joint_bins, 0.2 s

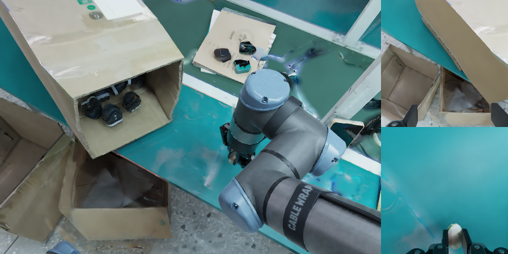R joints -50 -86 -135 -49 90 101, 369 -166 63, 0 0 -100, -88 -48 -1, 20. L joints -45 -52 -110 -86 71 42, 368 361 419, 48 2 -88, 0 -100 -2, 88. Camera 97 -16 756, 47 -5 -88, -6 -100 3

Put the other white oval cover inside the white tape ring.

127 130 126 128 128 124 1 128 128 128 128 128 128 255
